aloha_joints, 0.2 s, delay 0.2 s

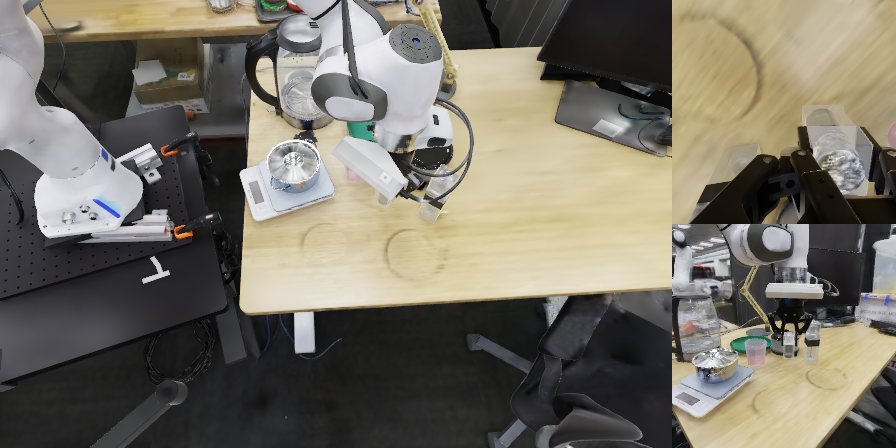R joints -12 29 -11 -112 10 139 -56, 571 -243 106, 0 0 -100, -42 91 0, 37. Camera 332 -597 760, 15 42 -89, 94 -34 0
[-0.209, 0.500, -0.195, -1.947, 0.176, 2.434, -0.970, 0.42]

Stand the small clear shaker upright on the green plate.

[-0.157, 0.476, -0.190, -1.903, 0.155, 2.369, -0.893, 0.00]
